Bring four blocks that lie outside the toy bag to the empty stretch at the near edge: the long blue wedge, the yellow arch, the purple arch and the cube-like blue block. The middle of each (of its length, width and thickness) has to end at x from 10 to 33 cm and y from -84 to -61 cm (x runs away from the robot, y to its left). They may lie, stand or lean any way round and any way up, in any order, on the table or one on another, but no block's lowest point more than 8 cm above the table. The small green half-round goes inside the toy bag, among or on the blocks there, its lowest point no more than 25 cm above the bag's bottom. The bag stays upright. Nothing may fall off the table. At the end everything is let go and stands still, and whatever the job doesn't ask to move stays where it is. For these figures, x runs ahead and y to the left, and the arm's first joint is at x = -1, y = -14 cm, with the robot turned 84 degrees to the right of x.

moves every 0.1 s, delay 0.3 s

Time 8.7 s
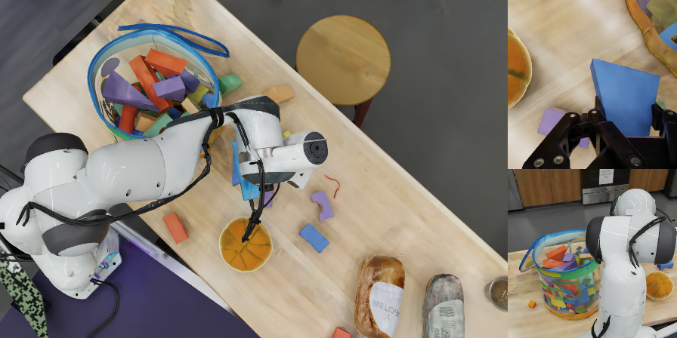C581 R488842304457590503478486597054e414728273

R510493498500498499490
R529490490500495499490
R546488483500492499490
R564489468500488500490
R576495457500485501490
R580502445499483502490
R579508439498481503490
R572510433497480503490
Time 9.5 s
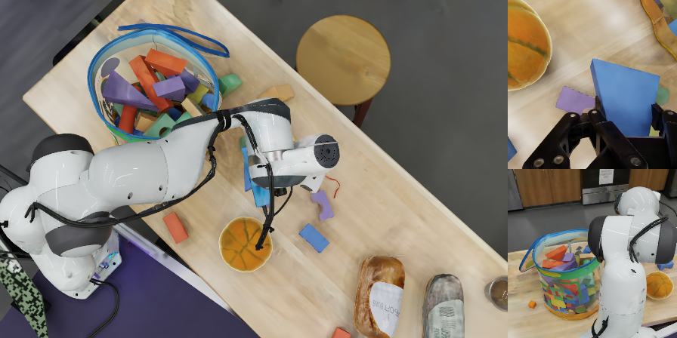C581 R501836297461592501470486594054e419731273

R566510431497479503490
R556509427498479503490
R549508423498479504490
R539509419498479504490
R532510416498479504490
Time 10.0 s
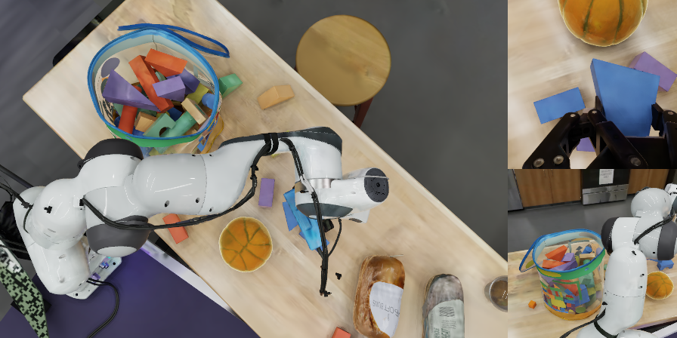C581 R526836271463593492450488586054e434742272

R521515415498480505490
R513519415499481505490
R505530425499483504490
R498538434499485504490
R496545458499488503490
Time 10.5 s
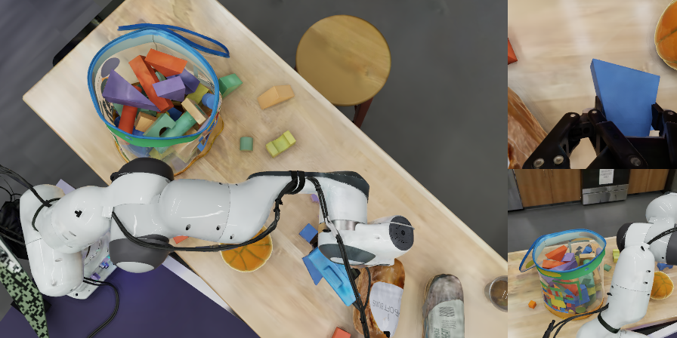C581 R536839235465592482431488572054e444750264

R496549479499491503490
R498544494499493503490
R500537501499495503490
R501528502499496503490
R502521501499496503490
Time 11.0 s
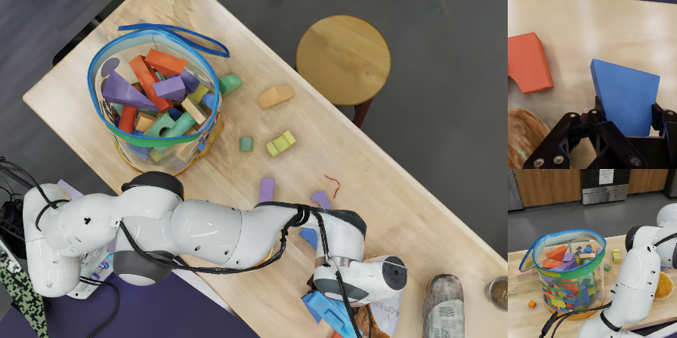C581 R535851221466591478426488566054e446753260

R502514500499497502490
R502510500500497502490
R502509500500497502490
R501508500500497502490
R501508500500497502490
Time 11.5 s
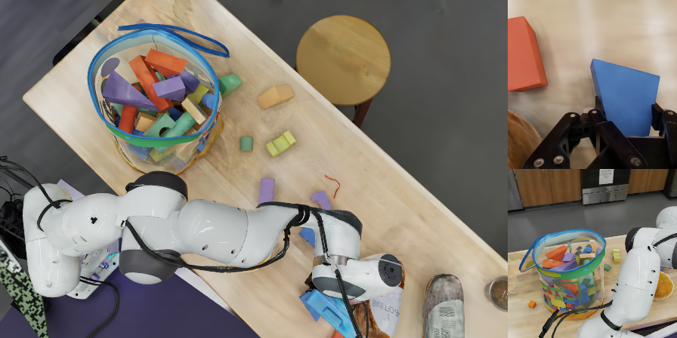C581 R535856222465591478425487565054e448755261

R501508500500497502490
R501508500500497502520
R502507500499498502520
R503504499499499501520
R504501499499499500514
R503498498
R501497498
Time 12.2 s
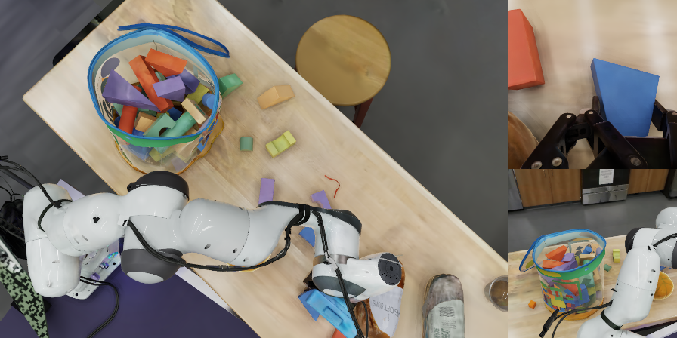C581 R534859222464590477424486563073e448756261

R500498499
hold
hold
hold
hold
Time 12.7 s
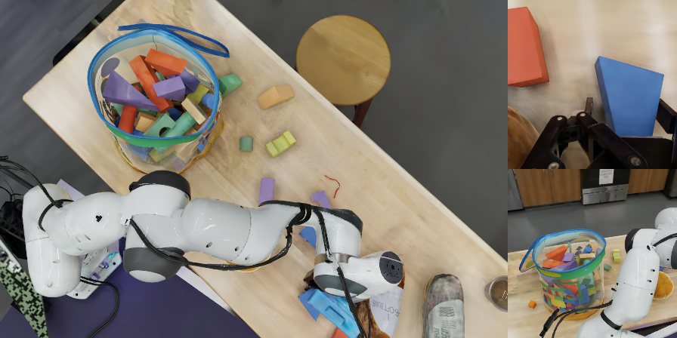C581 R535859221465590476423487563074e448756262

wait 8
R499493500
R499486500
R499467501502498500500
R500448502504495500500
R501436512510482499491
R501431521516470498491
R499439533520460497491
R495450542522454496500
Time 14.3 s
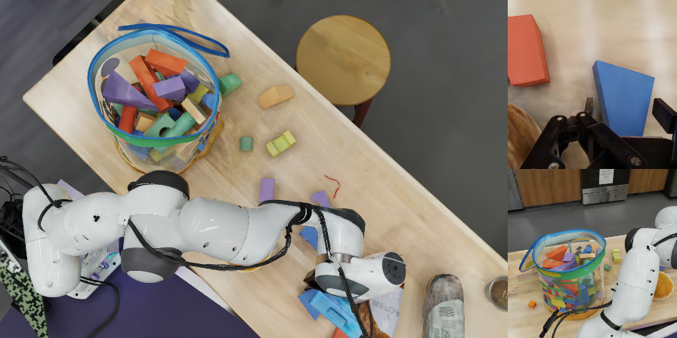C581 R535850222465591477420484558074e446753261

R492463548522451495500
R492472550521449493500
R492479551519448492500
R492483553518447491500
R492492551515450490500
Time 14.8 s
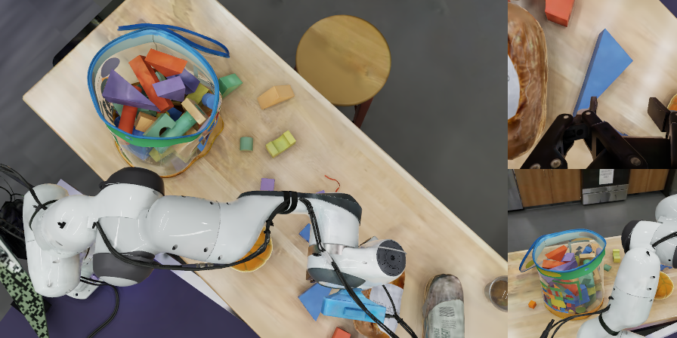C581 R538833237479597486402478500065e436741260

R493499550514454489500
R493510537511464491500
R493518525509472492500
R494517513507483494500
R495513506506490495500
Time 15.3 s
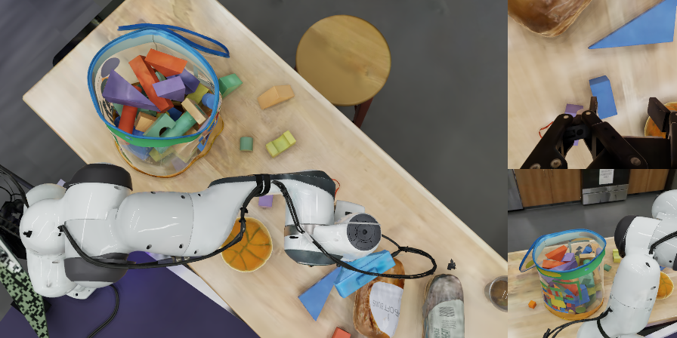C581 R537831255494600494421492439065e427734260

R496504504505495496500
R498496504504498497500
R499492505504499497500
R499490506504500497500
R499490506504500497500
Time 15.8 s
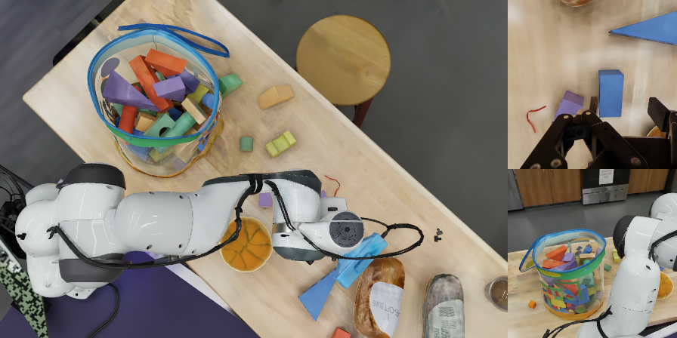C581 R536839257497600497432496427065e425732260

R499491506504500497500
R498492504503500498500
R497495502
R498498501
hold
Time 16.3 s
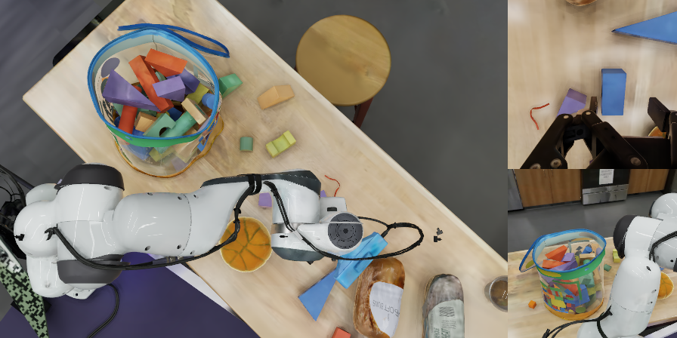C581 R536837258499600499432499427065e424732260

R501502501
R501502500
R502502500
R502501499
R502501500
